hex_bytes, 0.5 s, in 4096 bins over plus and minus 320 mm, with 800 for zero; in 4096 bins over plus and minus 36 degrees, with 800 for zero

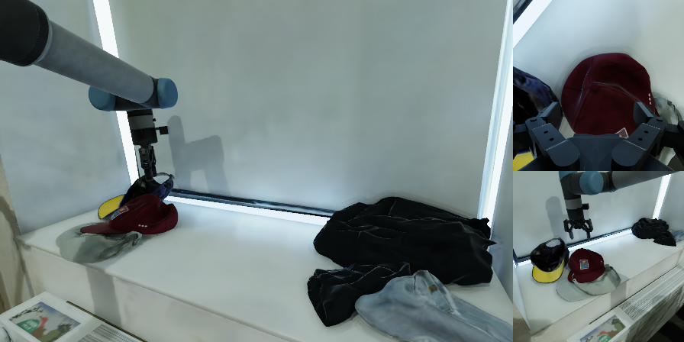R -351 187 856, 6 100 -4, 24 -6 -97, 85. Camera 341, -1 21 98, 100 5 0

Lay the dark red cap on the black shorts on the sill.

7FE8037FF800800800002
